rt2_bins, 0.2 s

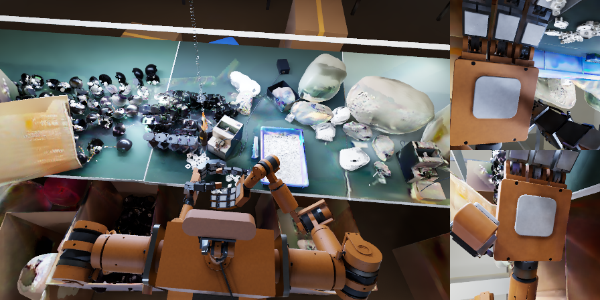R 422 43 103, 17 94 30, 76 -32 57, 114, tips -130 -32 146, -226 -161 107, -204 -194 104, -175 -220 94. L 402 26 126, -23 -96 15, 60 -26 -76, 111, tips -132 43 140, -204 168 110, -179 197 109, -150 222 99. Camera -100 -12 1269, 52 2 -86, 8 -100 2

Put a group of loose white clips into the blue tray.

0 128 127 137 127 127 128 0 128 128 128 128 128 128 128 128 128 128 128 128 127 128 127 128 128 128 22 128 128 128 128 128 128 128 128 128 128 128 128
